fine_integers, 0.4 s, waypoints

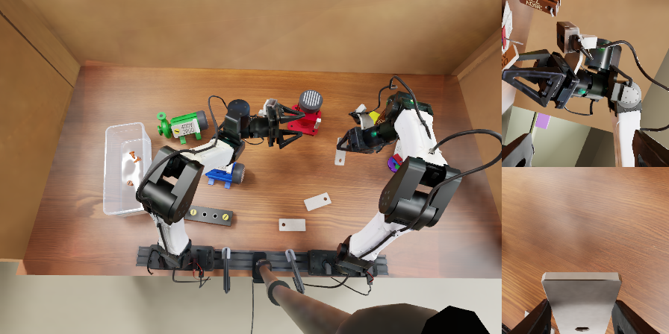R 343 -253 142, 8 51 -85, 18 -85 -49, 39. L 360 -95 245, 13 -99 -2, 35 3 94, 63. Camera -37 23 930, 36 2 -93, 4 -100 -1
34335,-25299,14190,-25976,-2055,-1708,3935,35966,-9465,24542,15472,3832,-1792,6258

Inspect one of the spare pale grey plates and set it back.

34247,-27643,10574,-27630,-8238,350,2930,35966,-9463,24556,15471,3850,-1770,6358
